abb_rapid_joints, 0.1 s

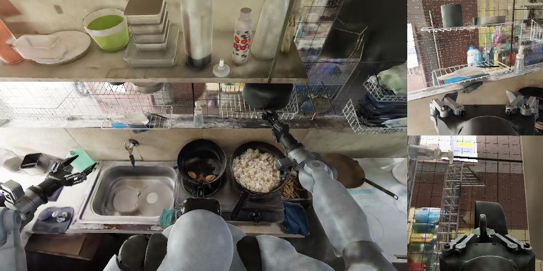R joints -39 -71 5 130 49 22 27, 478 -260 621, 94 34 5, -6 3 100, 11. L joints 158 -52 -154 -113 -93 34 49, 299 453 556, 90 -35 -28, -37 -93 -2, 90. Camera -98 -18 1174, 64 3 -76, 2 -100 -2
T_ROB_R: MoveAbsJ [-38.8,-70.9,5.4,129.9,48.7,22.2,26.8], vmax, fine, tool0;
T_ROB_R: g_MoveTo 11.0;
T_ROB_L: MoveAbsJ [158.2,-51.9,-154.5,-113.0,-93.1,34.4,49.4], vmax, fine, tool0;
T_ROB_L: g_MoveTo 89.8;

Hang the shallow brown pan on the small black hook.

T_ROB_R: MoveAbsJ [-40.3,-69.7,6.1,130.1,49.2,21.2,27.6], vmax, fine, tool0;
T_ROB_R: g_MoveTo 0.0;
